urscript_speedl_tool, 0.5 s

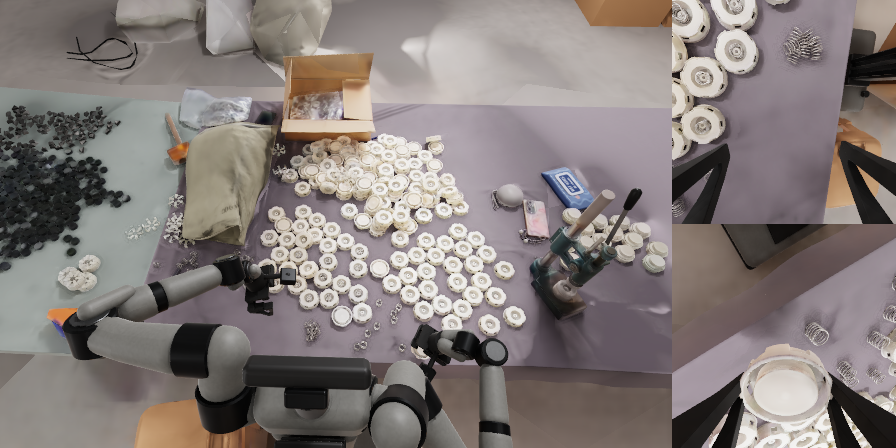R 250 1141 334, -24 96 17, -84 -29 45, 61. L -190 1046 445, 26 96 -10, 6 -12 -99, 89. Camera 1203, 0 83 56, 100 0 0

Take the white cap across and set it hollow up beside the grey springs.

speedl(in_tool([0.013, 0.182, 0.007, -0.91, 0.18, 0.33]), a=5) # right
rq_move(116) # right
speedl(in_tool([0.078, -0.010, 0.035, -0.38, 0.93, -0.41]), a=5) # left
rq_move(3) # left
